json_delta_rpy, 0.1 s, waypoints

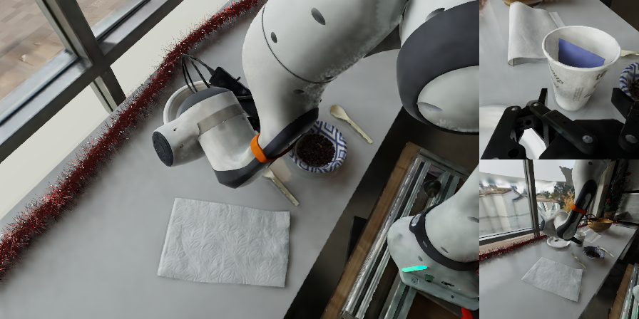R 465 -95 59, -18 -85 -49, -98 20 1, 88. Camera 260 346 735, 25 -37 -90, -84 -55 0

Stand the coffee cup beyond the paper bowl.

{"arm": {"position": {"x": 8.2, "y": 46.9, "z": 31.9}, "rotation": {"roll": -1.4, "pitch": 0.0, "yaw": -0.6}, "grip": 0.99}}
